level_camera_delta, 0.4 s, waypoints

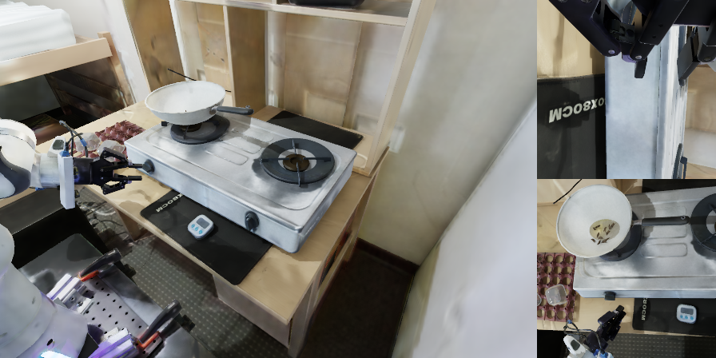R -388 505 618, 86 34 38, 23 -92 31, 35. Camera 624, 0 65 76, 100 1 0

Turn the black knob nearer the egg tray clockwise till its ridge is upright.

R427528535514475499499
